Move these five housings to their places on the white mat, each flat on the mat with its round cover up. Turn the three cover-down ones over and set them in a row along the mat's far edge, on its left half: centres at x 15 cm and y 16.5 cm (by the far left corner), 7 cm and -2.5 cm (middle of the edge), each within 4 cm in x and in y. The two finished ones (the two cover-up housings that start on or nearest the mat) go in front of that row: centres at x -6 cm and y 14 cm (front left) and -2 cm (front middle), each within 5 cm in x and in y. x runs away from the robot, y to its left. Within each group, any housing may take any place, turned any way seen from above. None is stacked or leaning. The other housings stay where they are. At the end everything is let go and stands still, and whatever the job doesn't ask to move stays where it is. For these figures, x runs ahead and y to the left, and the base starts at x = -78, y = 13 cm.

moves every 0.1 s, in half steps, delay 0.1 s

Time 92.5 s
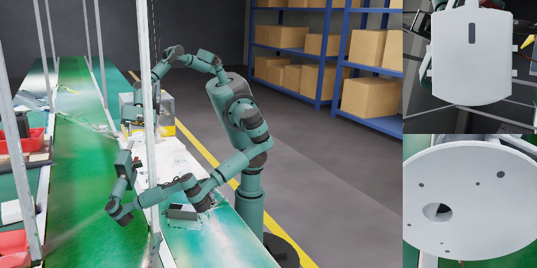C520 R436634604509563422408475469065e470555711 L434639589514462591507592538086e494646522 E506563

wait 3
R502518509505498503490e500500498
R504564534519496507490e502504492
R505616571536496511490e505508487
R501656612551494517490e509510480
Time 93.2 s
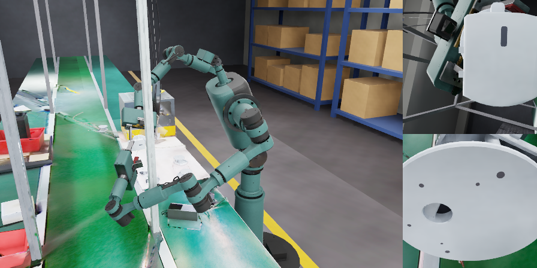C520 R436643610508570429410475465065e470556710 L434639589514462591507592538086e494646522 E506563

R495672651560488523490e510514476
R487666684565486527490e511516474
R480646705567484527490e513516472
R473616714565480527490e513518472
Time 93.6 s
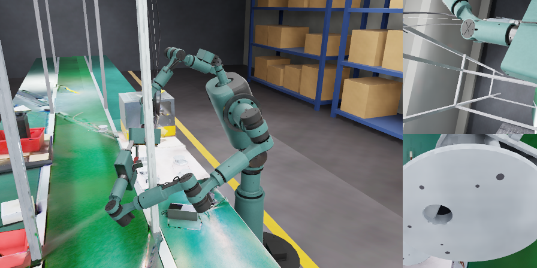C520 R434678645497595469418480447065e472558705 L434639589514462591507592538086e494646522 E506563

R470582709562480524490e513516474
R469550688555482520490e512516478
R473526656543482517490e511512482
R480512614530484512490e510508486
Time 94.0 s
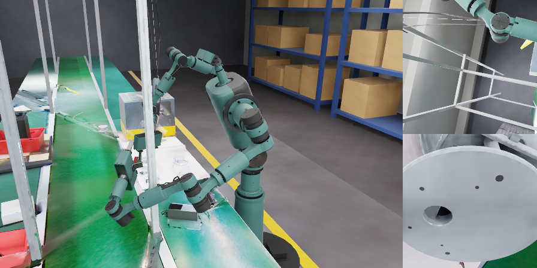C520 R428694685483598508427493432065e475562701 L434639589514462591507592538086e494646522 E506563

R488504565517492506490e504506493
R494500523508498502490e500502498
hold
hold
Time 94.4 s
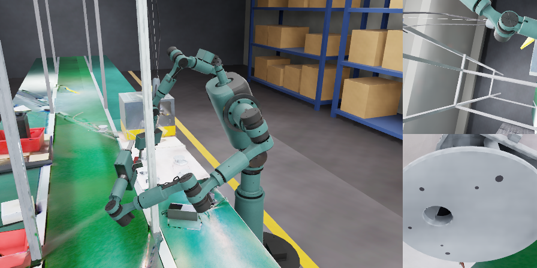C520 R425696701476595522433500426065e476563699 L434639589514462591507592538086e494646522 E506563

hold
hold
R500512500
R502524499
R502528499
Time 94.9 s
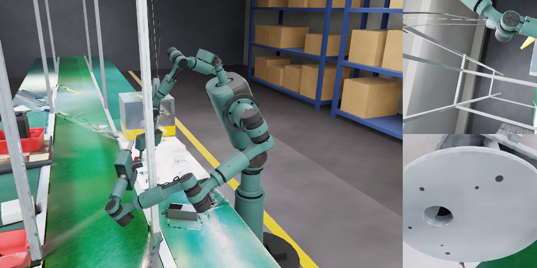C520 R425697701477595522433500426065e475564698 L434639589514462591507592538086e494646522 E506563

R500528498
R500528498
R500520498
R500512500
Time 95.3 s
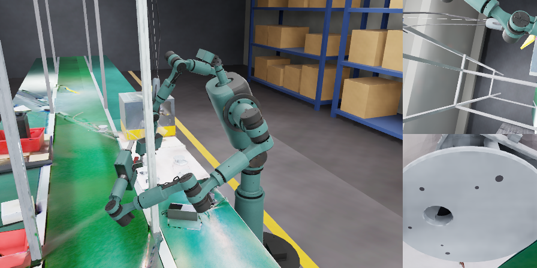C520 R426703701477595522433501426065e473569697 L434639589514462591507592538086e494646522 E506563

R500510500
R500510500
R500508500
R500504500498500501522
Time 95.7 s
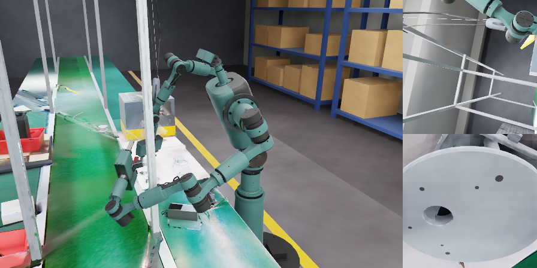C520 R426705701477595522433501426065e472570697 L434639589514462591507592538086e494646522 E506563

R500502500498500501522
R500500500500500500515
hold
hold
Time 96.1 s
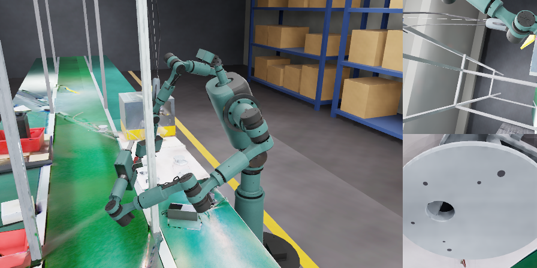C520 R425706701475595521433499425086e472571697 L434639589514462591507592538086e494646522 E506563

hold
R500488500
R500476500
R498472500
R500472500
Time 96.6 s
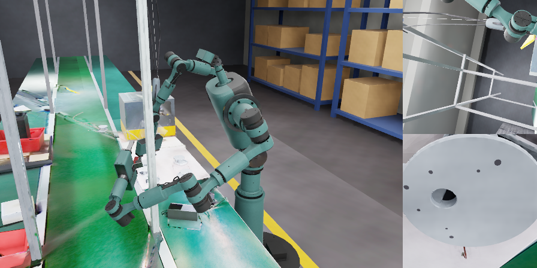C520 R425703700476595521433499426086e473568697 L434639589514462591507592538086e494646522 E506563

R500472500
R498472500
R498472500
R500478500
